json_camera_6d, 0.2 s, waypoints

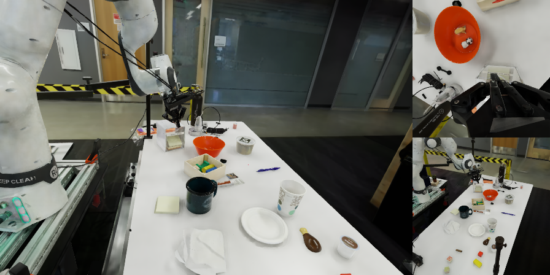R -146 -65 1041, 16 82 56, -81 44 -40, 0. Camera 531, 9 -91 -40
{"arm": {"position": [-0.146, -0.065, 1.041], "rotation": [0.569, 0.381, -0.728, -0.806, 0.436, -0.402], "gripper": 0.000}}

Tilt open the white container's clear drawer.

{"arm": {"position": [-0.149, -0.060, 1.044], "rotation": [0.569, 0.381, -0.729, -0.806, 0.434, -0.402], "gripper": 0.000}}
